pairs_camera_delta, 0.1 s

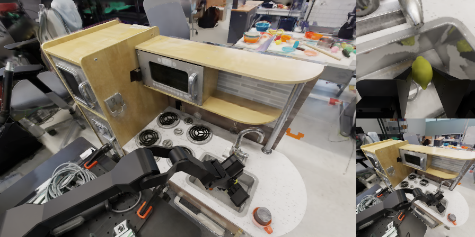R 227 278 710, 54 40 74, 51 55 -66, 32. Camera 662, -6 -72 -69

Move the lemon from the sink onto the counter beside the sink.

position x=+11 y=-19 z=-32 rotation rx=-2.5 ry=+2.9 rz=-1.4 grip=-14
